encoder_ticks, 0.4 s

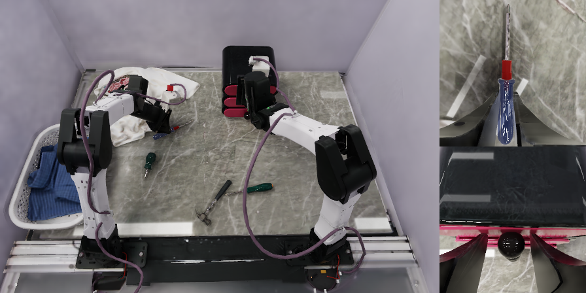R joints 27 108 75 8 26 10, 501 -120 158, 92 0 -38, 0 -100 1, 55. L joints -7 123 87 -34 37 42, 440 176 26, 21 -63 -75, -84 -50 19, 18. Camera -124 9 860, 50 -3 -86, -2 -100 2
2356,3278,2898,2143,2340,2162,55,1972,3449,3041,1663,2470,2525,18

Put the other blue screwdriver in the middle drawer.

2373,3218,2790,2219,2353,2158,56,1955,3403,3164,1575,2371,2355,0
